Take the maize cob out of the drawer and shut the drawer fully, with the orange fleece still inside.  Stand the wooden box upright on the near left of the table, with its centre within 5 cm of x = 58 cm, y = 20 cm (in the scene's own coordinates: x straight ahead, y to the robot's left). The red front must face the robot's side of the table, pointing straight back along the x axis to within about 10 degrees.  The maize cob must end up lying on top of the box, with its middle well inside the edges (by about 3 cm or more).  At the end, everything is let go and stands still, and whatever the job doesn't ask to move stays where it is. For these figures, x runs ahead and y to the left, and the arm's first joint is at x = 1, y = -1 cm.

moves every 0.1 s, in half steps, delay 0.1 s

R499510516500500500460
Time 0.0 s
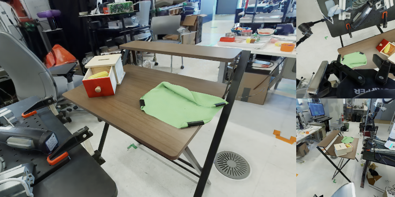C531 R448482320515598509451499587089e330406260

R497520532499502503460
R498536558499502503460
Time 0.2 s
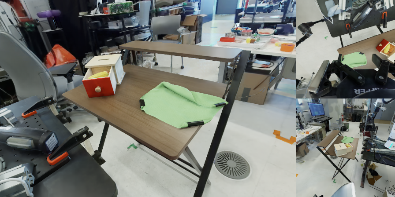C531 R447482320515598509450499587081e330406260

R501546577497504504469
R503552587497504504478
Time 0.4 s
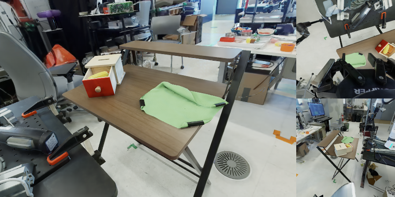C531 R447484324514599509450499587062e332405260

R504556589498506505487
R507556590498506505500
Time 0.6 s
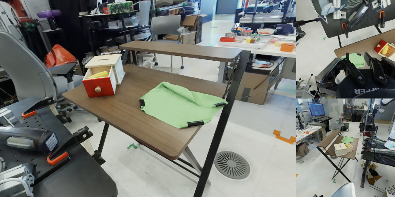C531 R446488330514599508450500587046e336402262

R507556590498506505500
R509542571498506505500
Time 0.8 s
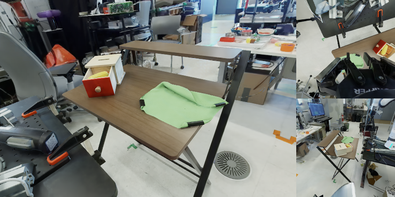C531 R445492336512599507451500587044e341399265

R511538575498506505500
R513538580500506504500
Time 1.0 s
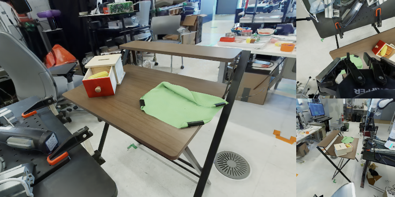C531 R445496340511599506451500587044e345396268

R511542590500506504500
R511534576499506503500
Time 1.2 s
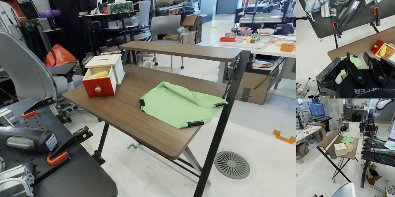C531 R445499345510599506452500588044e349394271

R510538579498506505500
R510540583498506505500
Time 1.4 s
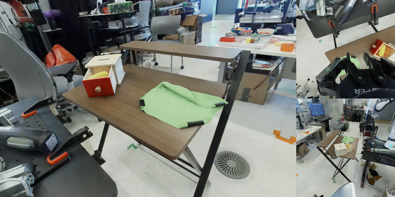C531 R445502350509599505453500588044e354392275

R510546592500506504500
R510538579500506504500
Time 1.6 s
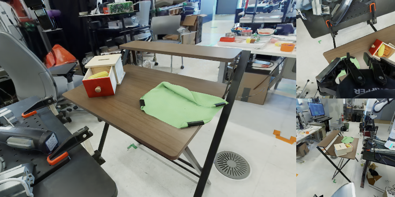C531 R445505355509600504453500588044e358391279

R509542582500506504500
R509544586500506504500
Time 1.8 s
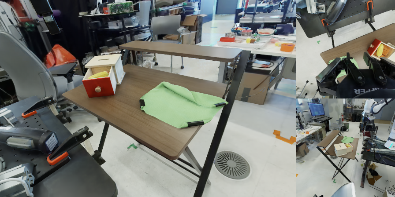C531 R444509360508600503454501589044e363390283

R509548595500506504500
R509540582500504504500
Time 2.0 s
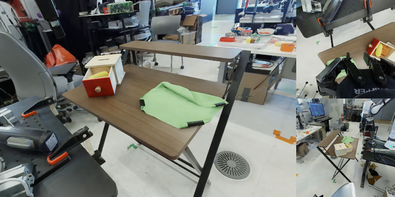C531 R444512365507600503454501589044e367390287

R509542584498506505500
R511544585498506505500
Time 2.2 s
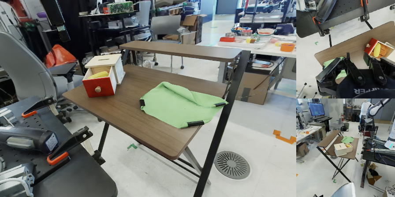C531 R444515370505600502455500589044e371390292

R511548594500506504500
R511540581
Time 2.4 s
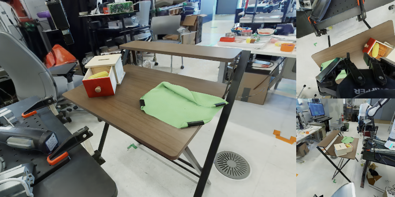C531 R443518375504600502456500590044e376390296

R511544581499504503500
R513546584
